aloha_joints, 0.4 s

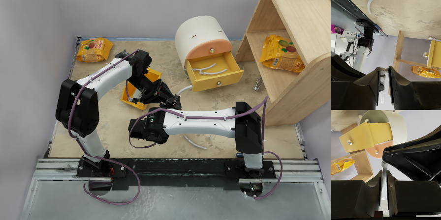R joints 81 113 95 -80 59 -64, 217 4 219, 83 -21 -52, 38 90 23, 7. L joints -26 100 78 -65 47 -107, 232 21 182, -31 -67 -68, 95 -26 -18, 18. Camera -168 31 879, 46 1 -89, 1 -100 -1
[-0.461, 1.748, 1.362, -1.139, 0.825, -1.868, 0.21, 1.408, 1.967, 1.661, -1.404, 1.024, -1.124, 0.08]

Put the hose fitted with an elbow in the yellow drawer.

[-0.461, 1.748, 1.364, -1.137, 0.834, -1.871, 0.37, 1.407, 1.961, 1.666, -1.410, 1.015, -1.128, 0.00]
